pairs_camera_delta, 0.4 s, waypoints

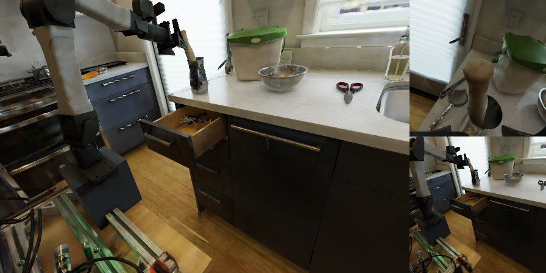R -108 -367 864, 55 -19 81, 81 -9 -58, 73. Camera 314, -13 -85 -50

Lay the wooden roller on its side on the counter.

position x=+34 y=-19 z=+50 rotation rx=+1.9 ry=-1.0 rz=-0.6
